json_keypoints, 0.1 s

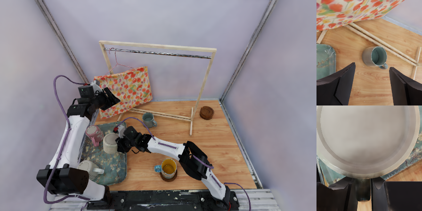R 250 257 128, 12 86 -50, 87 -33 -36, 15. L 451 270 336, 84 -21 -50, 7 -87 49, 56. Camera -55 1 873, 66 1 -75, -1 -100 -3
{"right": {"points": [235.2, 154.9, 188.2, 234.5, 263.4, 134.1, 265.2, 251.6, 121.5]}, "left": {"points": [349.7, 295.4, 395.6, 453.7, 237.5, 354.7, 448.0, 303.2, 317.4]}}

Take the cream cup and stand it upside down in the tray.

{"right": {"points": [230.7, 174.2, 182.7, 244.6, 273.4, 115.8, 262.9, 266.2, 112.1]}, "left": {"points": [349.7, 295.4, 395.7, 453.8, 237.4, 355.0, 448.1, 303.4, 317.6]}}
